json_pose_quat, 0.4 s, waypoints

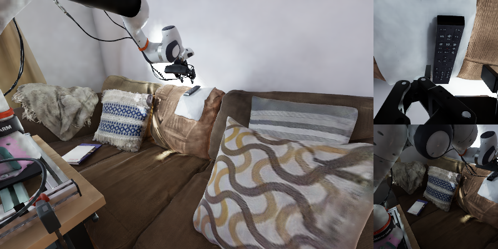R 855 -28 442, 56 8 -82, -13 99 1, 73. Camera 26 -636 585, 73 55 -40, 60 -80 -1
{"arm": {"position": [0.855, -0.028, 0.442], "rotation": [0.298, -0.059, 0.953, 0.025], "gripper": 0.073}}

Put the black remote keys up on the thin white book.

{"arm": {"position": [0.898, -0.032, 0.382], "rotation": [0.303, -0.032, 0.952, 0.015], "gripper": 0.068}}
